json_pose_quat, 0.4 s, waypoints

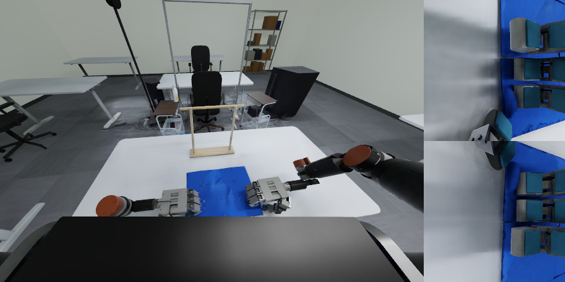R 335 -257 10, -1 6 -100, -43 -90 -5, 10, tips -98 -71 132, -88 -95 124, -63 -110 120, -31 -113 102. L 284 116 11, 0 -5 -100, 62 -78 4, 10, tips -98 72 131, -87 96 122, -61 111 120, -27 109 94. Base. Head 0 43. Camera 122 -2 707, 72 0 -70, 0 -100 0
{"right": {"position": [0.335, -0.257, 0.010], "rotation": [0.028, -0.975, 0.221, 0.009], "gripper": 0.010, "thumb": [-0.098, -0.071, 0.132], "index": [-0.088, -0.095, 0.124], "middle": [-0.063, -0.110, 0.120], "ring": [-0.031, -0.113, 0.102]}, "left": {"position": [0.284, 0.116, 0.011], "rotation": [0.025, 0.944, 0.328, -0.006], "gripper": 0.010, "thumb": [-0.098, 0.072, 0.131], "index": [-0.087, 0.096, 0.122], "middle": [-0.061, 0.111, 0.120], "ring": [-0.027, 0.109, 0.094]}, "base": [0.000, 0.000, 0.000], "head": [0.000, 0.751]}

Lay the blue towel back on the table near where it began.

{"right": {"position": [0.327, -0.258, 0.010], "gripper": 0.009, "index": [-0.089, -0.095, 0.125], "middle": [-0.063, -0.111, 0.121], "ring": [-0.030, -0.112, 0.101]}, "left": {"position": [0.278, 0.116, 0.011], "rotation": [0.025, 0.945, 0.327, -0.006], "gripper": 0.008, "thumb": [-0.099, 0.072, 0.131], "index": [-0.087, 0.096, 0.123], "ring": [-0.027, 0.109, 0.093]}}
